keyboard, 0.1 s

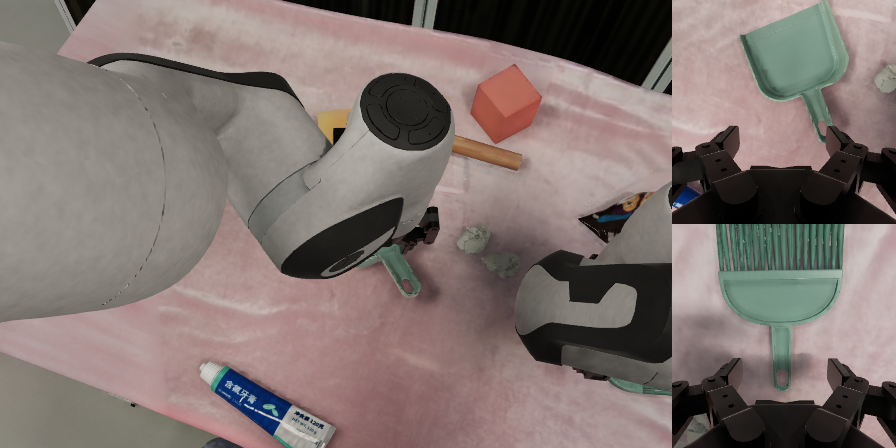R 312 792 269, 0 100 1, -12 1 -99, 76. L 40 700 349, -4 99 15, 100 3 5, 76. Camera 840, 0 88 48, 100 0 0

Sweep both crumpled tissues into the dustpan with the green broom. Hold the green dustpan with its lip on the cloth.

R> f2 L> d6 f9 w1 q3
